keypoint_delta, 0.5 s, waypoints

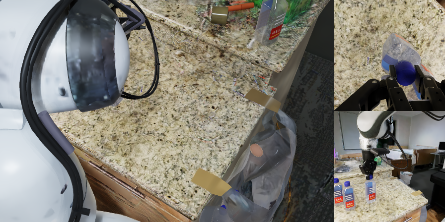R -157 675 706, -2 100 0, -100 -2 -3, 31. Camera 874, 0 79 61, 100 0 0

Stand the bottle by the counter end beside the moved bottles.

R438498491473499500535501504
